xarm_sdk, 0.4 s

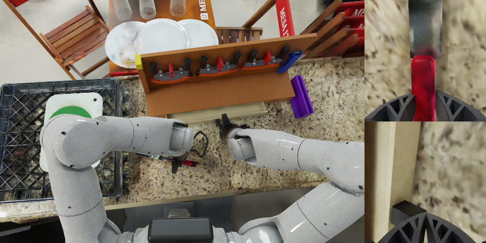R 408 -168 31, 50 17 -85, -81 -27 -52, 0. L 270 0 19, -14 -6 -99, 97 -21 -13, 25. Camera 137 4 974, 30 -1 -95, 0 -100 1
right.set_servo_cartesian([407.6, -168.4, 31.1, -148.3, 0.2, -71.6])
right.set_gripper_position(0)
left.set_servo_cartesian([269.6, 0.4, 18.8, -172.7, 4.8, 78.5])
left.set_gripper_position(237)

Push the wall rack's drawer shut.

right.set_servo_cartesian([453.3, -160.6, 34.2, -147.6, 0.1, -71.4])
left.set_servo_cartesian([269.7, 0.4, 18.8, -172.7, 4.7, 78.4])
left.set_gripper_position(0)
